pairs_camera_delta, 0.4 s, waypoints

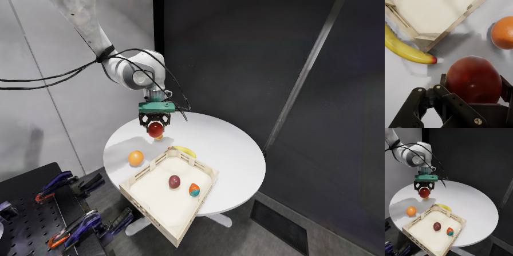R -186 16 624, -12 86 50, -96 3 -28, 70. Camera 476, 11 -87 -47

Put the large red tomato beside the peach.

position x=-76 y=-56 z=+160 rotation rx=-2.0 ry=+0.7 rz=+0.1 grip=-40
